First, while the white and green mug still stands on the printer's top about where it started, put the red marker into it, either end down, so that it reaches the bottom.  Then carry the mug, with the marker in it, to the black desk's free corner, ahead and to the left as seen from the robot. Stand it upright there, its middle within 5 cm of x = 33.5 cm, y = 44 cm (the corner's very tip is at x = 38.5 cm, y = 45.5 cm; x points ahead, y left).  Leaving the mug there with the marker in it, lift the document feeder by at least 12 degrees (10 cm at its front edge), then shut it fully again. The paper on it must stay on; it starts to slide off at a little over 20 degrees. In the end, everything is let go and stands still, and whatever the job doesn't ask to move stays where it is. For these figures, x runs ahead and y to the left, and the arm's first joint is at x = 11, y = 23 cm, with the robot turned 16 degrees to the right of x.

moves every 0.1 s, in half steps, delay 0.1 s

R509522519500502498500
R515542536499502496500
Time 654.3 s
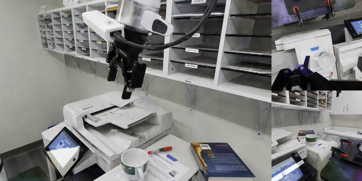C518 R483539371472595514450473583088e395469310

R522564555499504494495
R522576568497504494495
R522578572497506494493
R522576572499508492500
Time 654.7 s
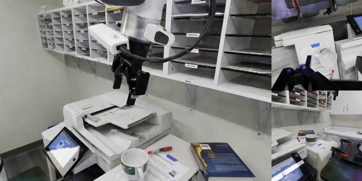C518 R487547377475596513450475583083e398467313

R524574571499508492495
R522574570499510492500
R522572570499510494495
R522574570499510494500
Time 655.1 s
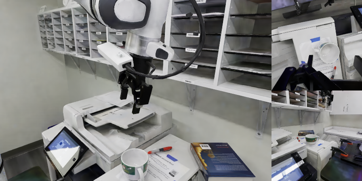C518 R491558386479597512451479584077e404466318

R524574569499508494495
R524574569499508492500
R524574569499508492495
R524574569499510494500
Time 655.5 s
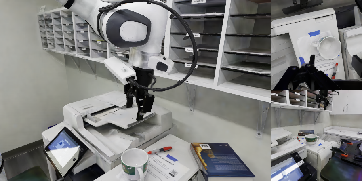C518 R494569396483598512452482586071e410465325

R522574570499510494495
R524574569499510494500
R526572571499508492495
R528572571499508492500
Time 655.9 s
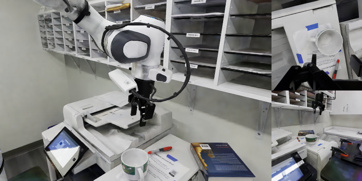C518 R498580404487599511454484587065e417465333

R531570572499510494495
R531570574499510494500
R533570574499510494495
R533572576499508494500
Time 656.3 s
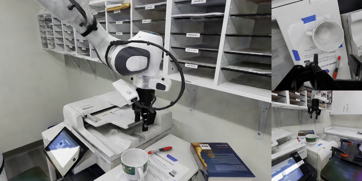C518 R501590413492599510455487589060e425467343

R533572576499508494495
R533574576499510494500
R533574576499510494495
R533574576499510492500
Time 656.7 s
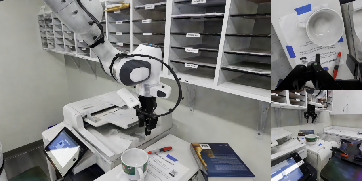C518 R505601422495599509457490590054e432471353

R533574576497510492495
R533574576497510492500
R533574576497508492500
R535576574497508492500
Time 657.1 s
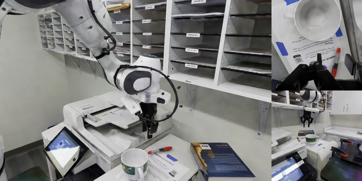C518 R508612432499600508460492591048e438477363

R537576571497508490495
R539576571497508490495
R538578569495508491494
R538578567495508491500
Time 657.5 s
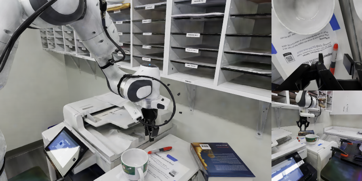C518 R512622441502600507463494593043e444485373

R533556550497506492500
R532554542497504490500
R531550534497504490500
R529548530497506490500
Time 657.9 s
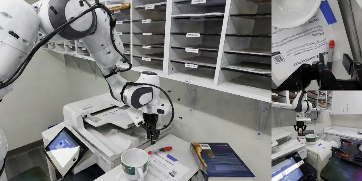C518 R515632449504600506465496594041e447493381

R522536525497504492500
R519532519497504492500
R518528514497504494500
R518526510497504494500
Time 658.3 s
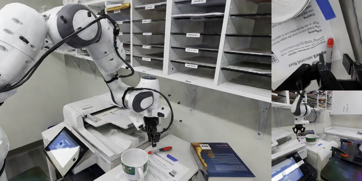C518 R517638452506600505466497594041e448498385

R515524508497504494500
R515522508497502492500
R513522506497502492500
R511520506497502494500
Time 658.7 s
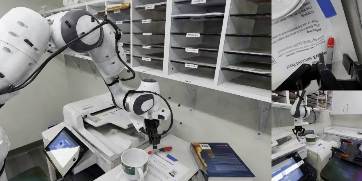C518 R518641453507600504467498594041e449501387

R511520506497504494500
R511514505497502494500
R511508505
R508504503
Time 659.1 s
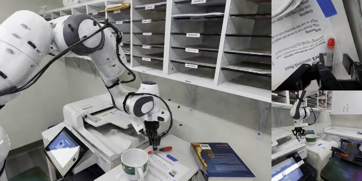C518 R518644453508600504468499595041e449503388

R508500503
R508498501
R508498501
R506500501
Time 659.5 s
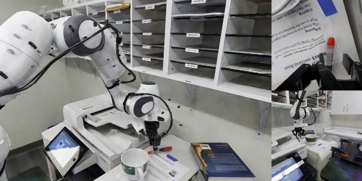C518 R519644453509600503468500595041e449504389

hold
hold
hold
hold
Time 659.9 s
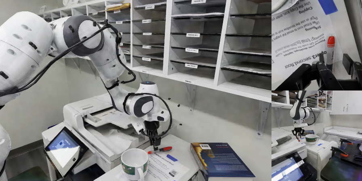C518 R519644454510599503468501595041e449504389

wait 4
R502514500
R504530499
R504540499
R506546501
R506536501
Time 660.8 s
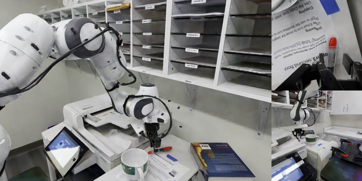C518 R519647453510599502468501595041e450506390

R507524503
R505510503
R505502503
R504500501
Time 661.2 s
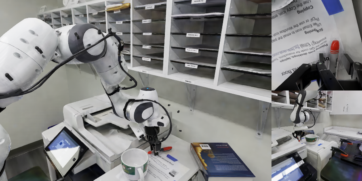C518 R520651453511599502467502594041e450509392

hold
hold
hold
R494504503503500504493
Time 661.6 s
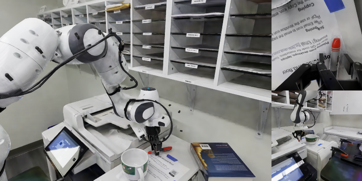C518 R521651453511599502468502595041e451509392

R495502505502500502493
R495502505502500502462
R498502502502500500467
R498502502502500500470
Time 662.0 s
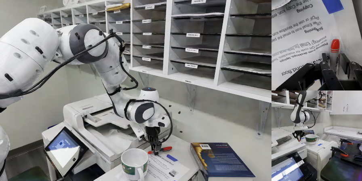C518 R520651453510599503468501595026e451509391

R500502500500498500479
R495472493498496502483
R490442487499494506483
R468410462494486517483
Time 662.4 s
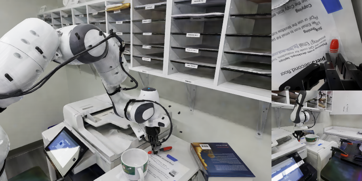C518 R520651454510599503468500595017e451508391

R446384433488478528490
R424366408483472537490
R434392421486478530490
R427392414486476530490
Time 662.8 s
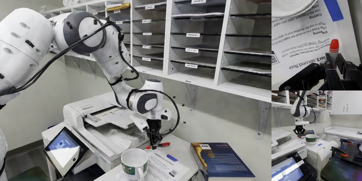C518 R517639449499600499459500591017e451501385

R418402407483474533490
R408402396479472535490
R412410397481472533490
R421418402480474529490
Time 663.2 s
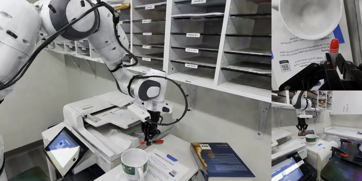C518 R508627438484598491449500586017e449491377

R425432404479476525490
R429442403479476523490
R431450401479476521490
R431456399479476519490
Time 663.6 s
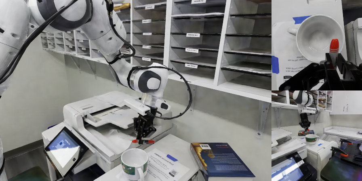C518 R498619428472594481439498579017e446486373

R435462400478478517490
R442466407480480515490
R450470418482482513490
R467472436487486508490
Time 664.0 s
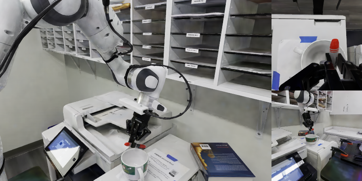C518 R490616418465589470432498573017e445483370

R471476442487488506490
R474478443486490504490
R474478447488492504490
R477478451488492504490
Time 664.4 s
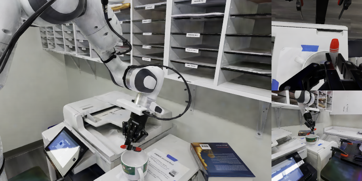C518 R486616413463586465429498570017e444483370

R479476453490492501490
R481476454490492501490
R481476454490492501490
R484476456490492501490
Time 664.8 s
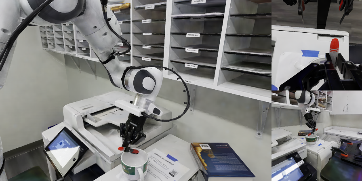C518 R484616410462585463427497569017e444482369

R486476462490494499490
R491476465492494499490
R493476469492496499490
R494476471494496499490
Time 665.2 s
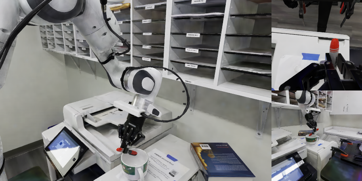C518 R482616409461584461426497568017e443482369

R496476472493496497490
R496476472493496497490
R497478476495498497490
R496484484
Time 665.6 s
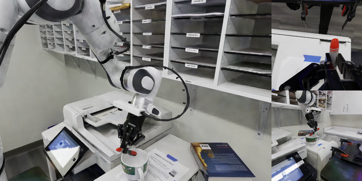C518 R482614407462583459425499566017e443481368

R497492490
R499498496
hold
R502506502
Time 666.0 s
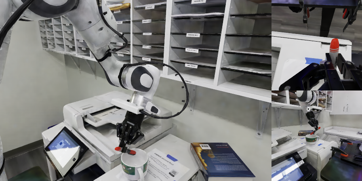C518 R481612405463583458425499566017e441479366

R503506504
R503506504
R505506503
R505506503
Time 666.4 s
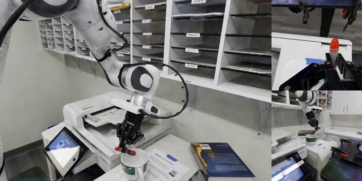C518 R481612405463583458425500566017e441479366

R505506503
R503506504
R503504506
R503504506
R503504506
R514524512491500507490
R523544521482500517490
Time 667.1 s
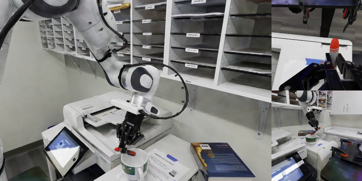C518 R481613405463583458425500566017e442481368

R528564524473500524490
R531580530468500529490
R529580530470500529490
R527574531474500528490
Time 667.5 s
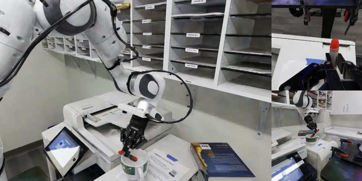C518 R484620407456574449425501566017e449491376

R520554527479502523490
R518534524486502518490
R511514519492502513490
R506500513497502510490
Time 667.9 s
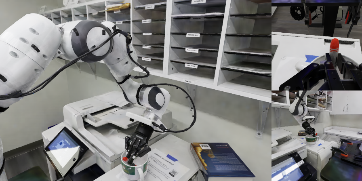C518 R487630409451564441424503565017e456507386

R504496512499502508490
R501498508501502508490
R499498504501502508521
R496498503501502508521
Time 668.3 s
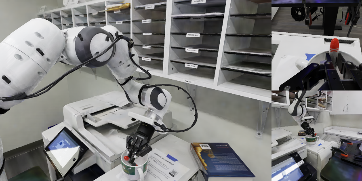C518 R488630411450562440424503565017e457510387

R496498503503502506520
R496496503503504506511
R513476518507500503500
R531456534512496498500
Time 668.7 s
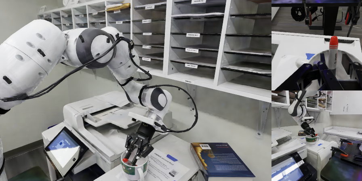C518 R488630411450562440424503565038e458511387

R539450535523488489500
R538452527530480482500
R534456511537474474500
R526460496538470472500
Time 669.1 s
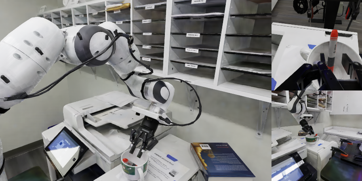C518 R495625416455570444422499562038e457508385

R516468486540468472500
R509474478542468472500
R507484477543466474500
R504490475543466474500
